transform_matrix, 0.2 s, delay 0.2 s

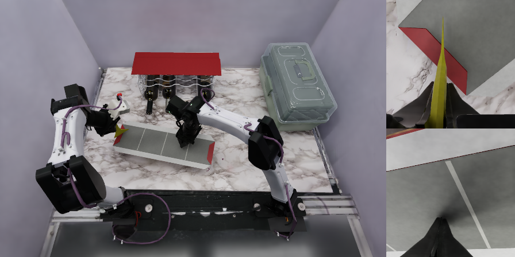R 245 79 82, 5 12 -99, -52 -85 -13, 0. L 287 357 154, 36 -39 -85, -83 -56 -10, 7. Camera -110 43 852, 49 -1 -87, -1 -100 0
right matrix: 0.854 -0.518 0.051 0.245 -0.520 -0.845 0.121 0.079 -0.020 -0.130 -0.991 0.082; gripper: 0.000
left matrix: 0.431 -0.826 0.364 0.287 -0.734 -0.555 -0.391 0.357 0.525 -0.099 -0.845 0.154; gripper: 0.007

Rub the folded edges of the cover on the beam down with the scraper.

right matrix: 0.854 -0.519 0.050 0.243 -0.521 -0.851 0.071 0.072 0.006 -0.086 -0.996 0.071
left matrix: 0.279 -0.843 0.460 0.322 -0.787 -0.475 -0.393 0.358 0.550 -0.253 -0.796 0.166; gripper: 0.000
